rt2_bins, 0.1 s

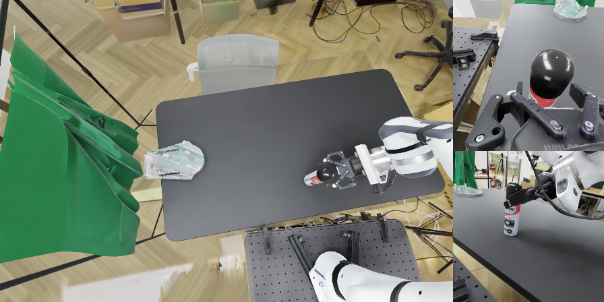R 363 -9 122, -9 81 -58, 99 11 0, 81. Camera 249 389 928, 30 -3 -95, -9 -100 0

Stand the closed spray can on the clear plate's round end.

0 128 128 128 128 128 128 32
